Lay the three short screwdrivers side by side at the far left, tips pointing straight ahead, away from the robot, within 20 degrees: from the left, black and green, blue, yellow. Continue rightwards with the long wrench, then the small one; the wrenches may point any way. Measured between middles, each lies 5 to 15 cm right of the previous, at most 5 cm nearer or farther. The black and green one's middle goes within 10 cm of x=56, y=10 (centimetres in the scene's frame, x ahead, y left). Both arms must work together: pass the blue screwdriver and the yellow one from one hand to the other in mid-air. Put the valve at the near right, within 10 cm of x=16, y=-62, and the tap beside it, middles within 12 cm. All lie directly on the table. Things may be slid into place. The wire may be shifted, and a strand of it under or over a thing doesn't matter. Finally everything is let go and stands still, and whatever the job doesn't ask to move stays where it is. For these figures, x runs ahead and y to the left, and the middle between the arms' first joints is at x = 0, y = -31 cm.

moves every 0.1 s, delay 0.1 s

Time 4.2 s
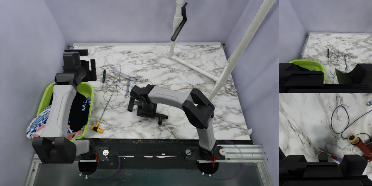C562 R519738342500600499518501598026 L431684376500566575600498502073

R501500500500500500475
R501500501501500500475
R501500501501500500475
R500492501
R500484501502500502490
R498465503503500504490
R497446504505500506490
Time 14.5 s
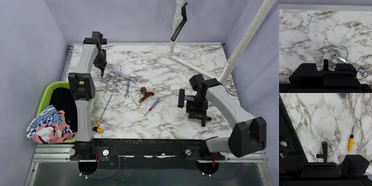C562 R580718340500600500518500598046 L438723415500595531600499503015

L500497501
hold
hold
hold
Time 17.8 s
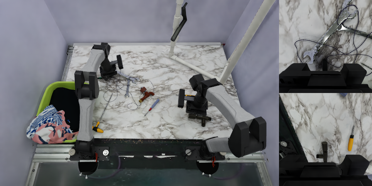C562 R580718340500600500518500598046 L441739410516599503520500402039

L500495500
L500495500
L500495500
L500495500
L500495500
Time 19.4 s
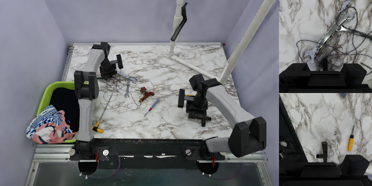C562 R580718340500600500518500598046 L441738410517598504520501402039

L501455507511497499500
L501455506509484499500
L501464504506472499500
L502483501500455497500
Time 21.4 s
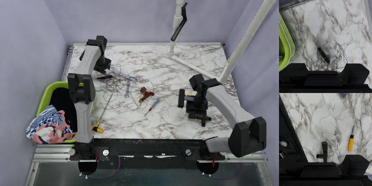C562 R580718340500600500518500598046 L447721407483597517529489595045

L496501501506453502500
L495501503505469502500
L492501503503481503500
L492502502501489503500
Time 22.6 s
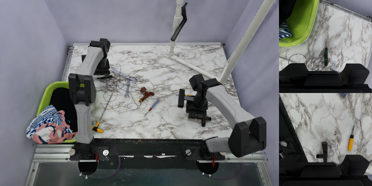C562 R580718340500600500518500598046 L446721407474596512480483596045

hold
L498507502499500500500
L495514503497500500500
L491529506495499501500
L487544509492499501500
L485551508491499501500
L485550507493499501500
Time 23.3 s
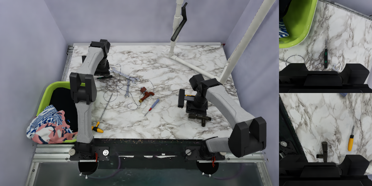C562 R580718340500600500518500598046 L444726408473596508479486597045

L490535505496500501500
L494524504
L497519502
L498518499498502500500
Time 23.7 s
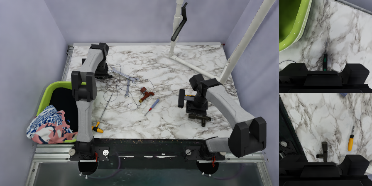C562 R580718340500600500518500598046 L441734410472596505477489597045

L498516498497502500500
L498516498497502500500
L498514498497502500500
L498514498497502500500
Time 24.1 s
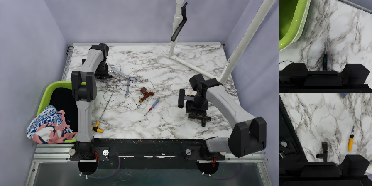C562 R580718340500600500518500598046 L441735410472596505478488597045

L497514498497501500495
L498513497497501500495
L499509498498500500486
L501504500500500500492
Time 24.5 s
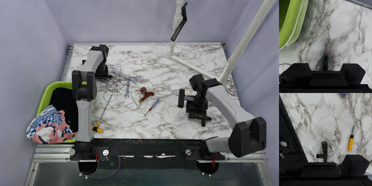C562 R580718340500600500518500598046 L440738409472596503479491597035

L501503500500500500487
L501503500
L501503498499500499495
L501503501
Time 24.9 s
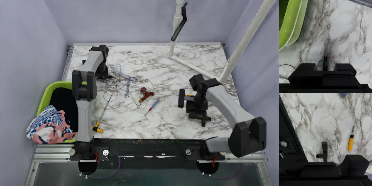C562 R580718340500600500518500598046 L440739409472596503480491598018

L501503500500499500481
L501503500500499500481
L501503502501499500487
L501503502501499500487
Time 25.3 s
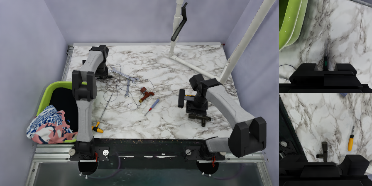C562 R580718340500600500518500598046 L440739409472596503480492598015

L501503502501499500487
L501494503503499500490
L501486504505499500490
L501466507510499499490
L501447509514499499490
L501439510515499499490
L502435512516499499490
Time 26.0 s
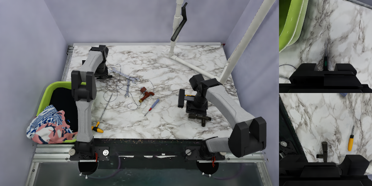C562 R580718340500600500518500598046 L440735409473596507480487597015

L501447509513499499490
L501462507509499499490
L501471506507499499490
L501474505506499499490
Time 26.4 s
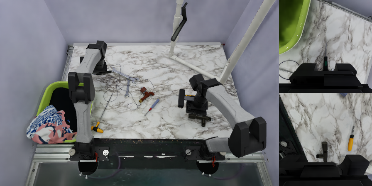C562 R580718340500600500518500598046 L441728411473595513480482596015

L501474505506499499490
L501474505506499499490
L501475504506499500490
L501478503505499500490
L500486501
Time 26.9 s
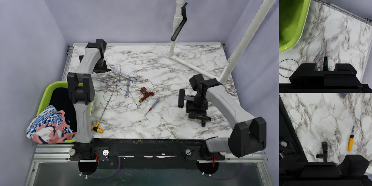C562 R580718340500600500518500598046 L441724412473595516479478595015

L500496499
L500505497
L500507496
L499507497
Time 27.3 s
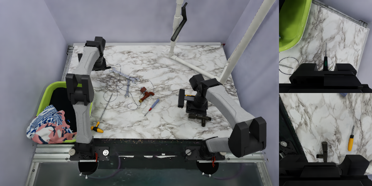C562 R580718340500600500518500598046 L441720413474595519478475594015

L499507498
L500507498
L500506498
L500506498
L500505499
L500504500
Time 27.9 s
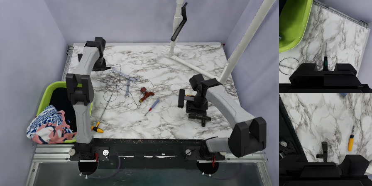C562 R580718340500600500518500598046 L440720412473595518478476595015

L500503500
L500503501
L500503501
L500503500
L500503500
L500503501
L500503500
L500502500
hold
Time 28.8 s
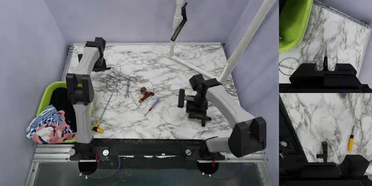C562 R580718340500600500518500598046 L440721412473595518478476595015

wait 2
R492500504500502501500 L494500501499507500490
R485500508501504501500 L488500502498514501490
R466500519503511503504 L474499503497530503490
R448499531505516504500 L461498505496544504490
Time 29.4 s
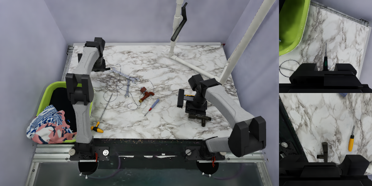C562 R578719340500600499520501598046 L437722412473595518488478597015

R433498542507522506507 L452496507496557506490
R427499545509526508505 L449494509496565508490
R425499544508529509507 L452492511498571510490
R425499542507530509505 L455489511500574512490
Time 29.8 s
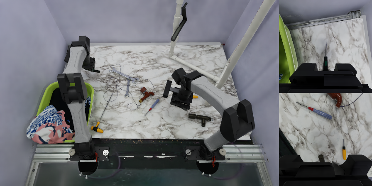C562 R557718352497600505537496593054 L419723413478595523538486591015

R424499541506530509507 L455489510501575514490
R424500540506530510505 L454489510502575515490
R425501539505530510507 L455495511502571515490
R427501539504529509500 L457500510501566514490
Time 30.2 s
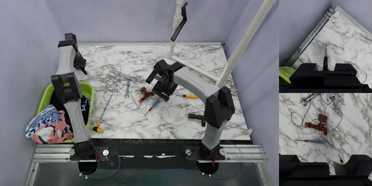C562 R533718365490599513560495580062 L403722414486593534588496548015

R430502537503528509506 L471516507496551508490
R435503533502527508500 L484529505492538503490
R453504521500522505500 L496535500490524499490
R467505513498517503500 L504537494489515496490
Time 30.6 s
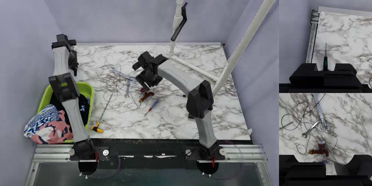C562 R510717379483596523578499563067 L393731416493594532599504510015

R486506503497511500500 L506524493492509496490
R496506499496507498500 L505510498497506497490
R501507496497504498500 L503498502501504498490
R500507497497502498500 L503496503502503498490
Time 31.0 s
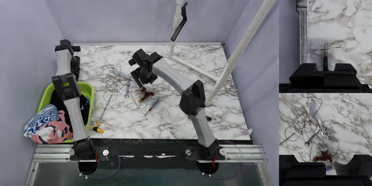C562 R507717380483596523583501556067 L393738414497597524600502505014

R500507498498502498500 L503495503502503498490
R500507498498501498500 L503496503502503498490
R499507499 L503496503502503499490
R498505500 L503496503502503499490
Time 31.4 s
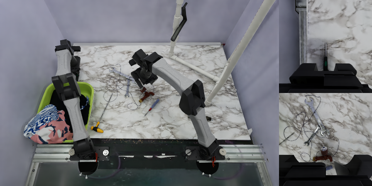C562 R507718379485596522583500555067 L394738414497597525600502504014

R498502500 L503496503502502499525
R498499501 L502496502501501499525
R499497501 L501496502501501499524
R499498501 L500496501
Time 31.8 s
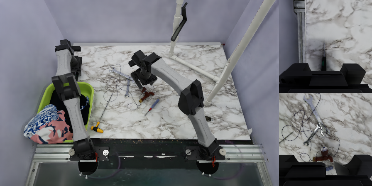C562 R507719379486597521583500555067 L394738414499597525600501503038

L500496501
L500497500
L500497500
hold
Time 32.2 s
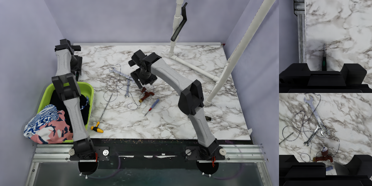C562 R507719379485597522583500555067 L394737415499596526600500502039

hold
hold
hold
hold
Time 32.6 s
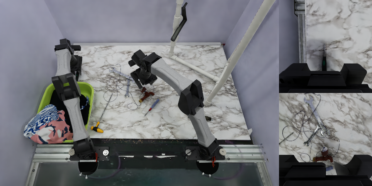C562 R507719379485597522583500555067 L394737415499597526600500502039

hold
R499506502 L499494501502499501500
R498513503 L499487501504499502500
R495529507 L499470502509499503500
R493544510500501500500 L498452504514499505500
R492549512 L496443509517499506500
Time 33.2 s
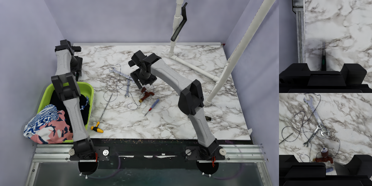C562 R506723380485596522583500555067 L395736412499597526600500502039

R492548512 L495444514519499506500
R493534511 L496462513514500504500
R494522509 L497482506507500503500
R496511508 L499495503503499501500
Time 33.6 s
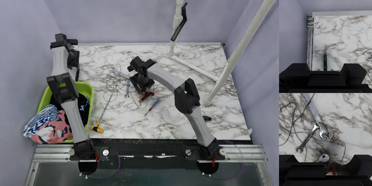C562 R505734382487597520583500555067 L394723416495592539600504502039

R498508505 L499498500
R500508503 L499498500
R501508501 L499498500
R502508501 L500496500
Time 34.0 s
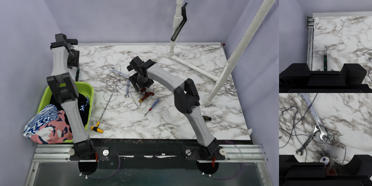C562 R503734383485596522583500555067 L394724416495592539600504502039

R502508501 L499493501
R502507500 L499492502
R502506500 L499491501
R501504500499501500460 L500493501
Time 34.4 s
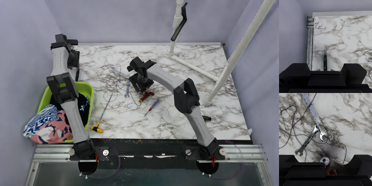C562 R503736383485596522583500555067 L394723416495591540600504502039

R500502501500500500460 L500497500
R500500501500500500460
R499499500500500500464 L500502500
R500499500500500500465 L500502500
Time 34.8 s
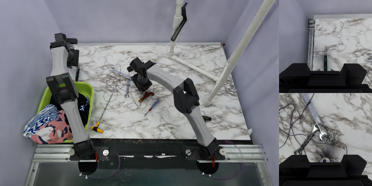C562 R503737383485597522584500555035 L394721416495591542600505503039

R500499500500500500465 L500502499
R500499500500500500465 L500502500
R499491501502500501490 L501502500
R498483502503500503490 L500502500
R497464504506500506490 L500502499
R496445505510500509490
R495438505511500510490 L500502500
R494434506512500510490
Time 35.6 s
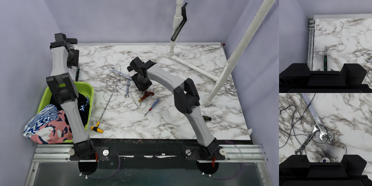C562 R503732383483596524584501555035 L394721416495591542600505503039

R495447505510500508490
R496464504507500506490 L500502500
R498475503505500504490 L501503499
R498477503504500504490 L500503499
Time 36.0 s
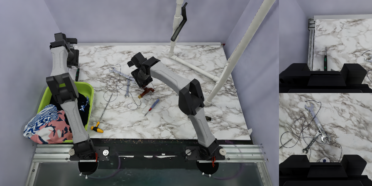C562 R503725384480594529584501555035 L394721416495591542600505503039

R498477503504500504490 L500504499
R498477503504500504490 L500504499
R497477502504500504490 L500504499
R497479502504500504490 L500504499
R498484502503500503490 L500503500
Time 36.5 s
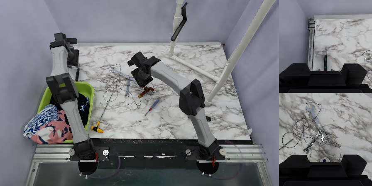C562 R502722385478593530584502555035 L394721416495591542600505503039

R499492501 L501503500
L500503499
R500506499 L500503499
R500506499 L500503499
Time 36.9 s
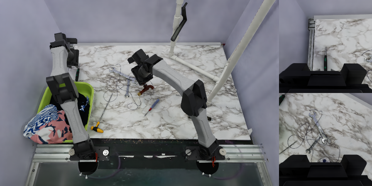C562 R502717385476591533584502555035 L394721416495591542600505503039

R500506499 L501503500
R500506499 L500503500
R500506499 L500503499
R500506499
R501506499
R501506499
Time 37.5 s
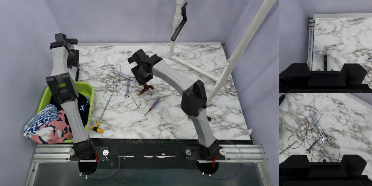C562 R502717385476591533584502555035 L394722416495591541600504503039

R501506499 L500498501
R501506499 L500498501
R507506494498502499490 L510498500500497499500
R513506488498504499490 L520498499500493498500
R530505473496509498490 L546498497500483496500
R542493463497514500490 L568494496501476495500
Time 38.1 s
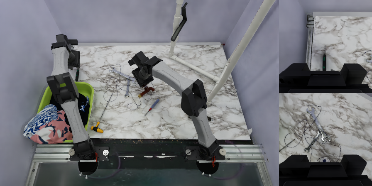C562 R506725380481594528585502552035 L398726414495593537600502509039

R551479459500519502490 L584484498504469494500
R553472462503522504490 L588474502509464494500
R554476463504523504490 L585471504511459494505
R555485460502524502490 L580474502511456494505
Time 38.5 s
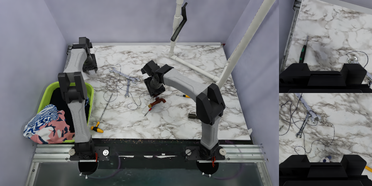C562 R522722365487596525592503538035 L425728411492594532595498530040

R556492457500524500490 L579479500510455494505
R557494455500524499490 L580483496508455493500
R559494453500524499490 L578484493507456493500
R562494450499524498490 L576483494507456493500
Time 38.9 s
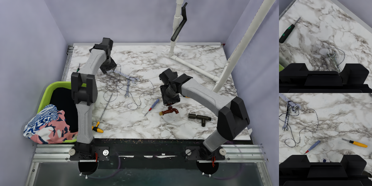C562 R540720350493596526599503516035 L454726410485593533578491562044

R557502454499522497490 L558487499507463495500
R551510458498520496490 L539495498504469497500
R535526470498514496490 L514500496501478499500
R522536481499509497490 L498500499500485501500
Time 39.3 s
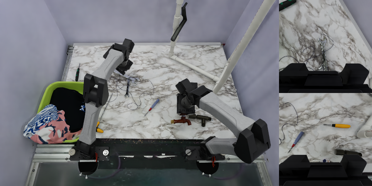C562 R558722335501597526600501492035 L477723408480592533554482582044

R511539493500504498490 L491497501500491502500
R503534503503502500490 L493495503501494501500
R498523510506502502490 L494494504502496501500
R497515512506501502490 L495495504502497501500
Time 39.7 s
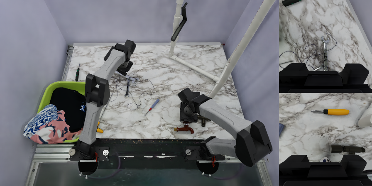C562 R562733331504598521599498489035 L476723408478592531549483586044

R498507510505501501490 L496495503
R499504508504501501490 L498496502
R501502504 L500498501
R502502502
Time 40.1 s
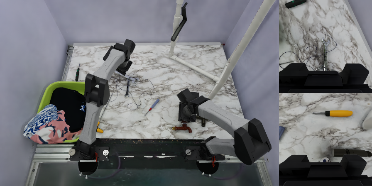C562 R560736333502597525599501489035 L475722409476592532547482586044

R503502500
R504502500
R503501500501501499525
R502500501501500499525
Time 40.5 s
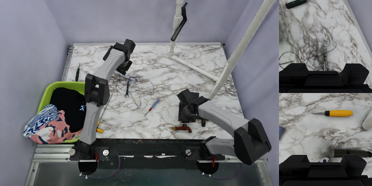C562 R561737333503597525599500488035 L475722409476592532547482586044

R501499501501500500524
R500499501501500500506
hold
hold
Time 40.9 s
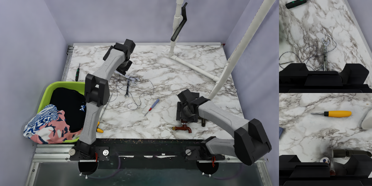C562 R561736333503597526599500488060 L475722409476592532547482586044

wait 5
R500495499 L498506502498501500500
R500490499 L497512505497502501500
R500477499 L494527510495504502500
R500465499 L490542512491505503500
R500455501 L488547510491505503500
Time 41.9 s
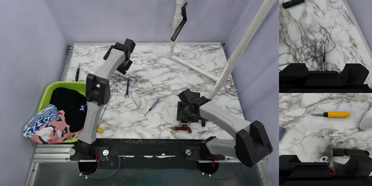C562 R561734333503596526599500488060 L475725411476592532548483586044

R501453499 L489543508492504502500
R503464494497500499500 L493528503495504500500
R505475491495500498500 L498516504499503499500
R505487490495500497500 L502507505501503498500
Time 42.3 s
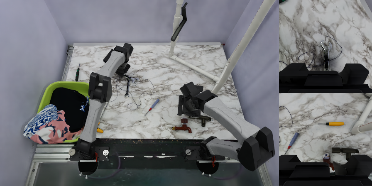C562 R560720335501595530599503488060 L470737414472593525550492586044

R504493492496500498500 L502507502
R503495495497500498500 L502505499
R501495497 L501505498
R500495499 L501505497
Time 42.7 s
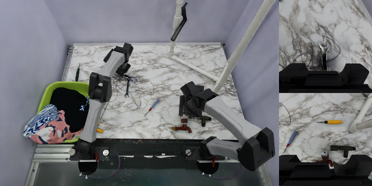C562 R561719333503596527599500488060 L471738415473593527551490585044

R500495500 L501504498
R500495501 L501504498498501499496
R500498500 L501505498
L500506498498500499487
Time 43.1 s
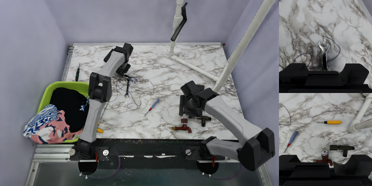C562 R561718333503596527599500488060 L471738415474593527552490585040

L500506498499500500494
L500507499499500500488
L502506502
L501507501
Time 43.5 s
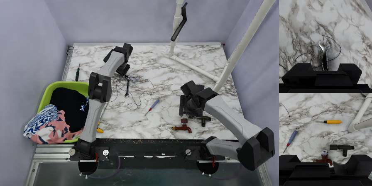C562 R561718333504597526599500487060 L471738414474593525553492584025

L502506504
L502506503501499499478
L502506503501498499478
L503506504501498499482
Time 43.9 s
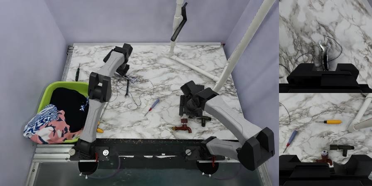C562 R561718333504597526599500487060 L470738413474593525553493584019

L503506504501498499483
L503506504501498499483
L503497505503498498490
L503489506505499498490
L504469508509499497490
L505450511513499495490
L505442512514499495490
